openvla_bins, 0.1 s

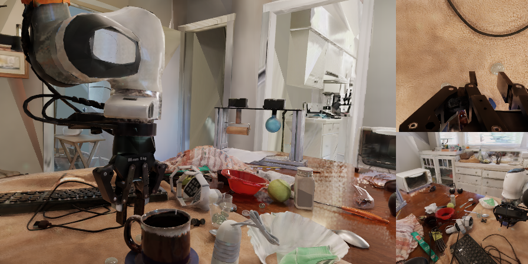R -120 146 476, -7 100 6, 67 0 74, 29. Camera 249, 4 -100 -9

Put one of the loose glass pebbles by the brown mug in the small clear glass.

128 128 128 128 128 128 87
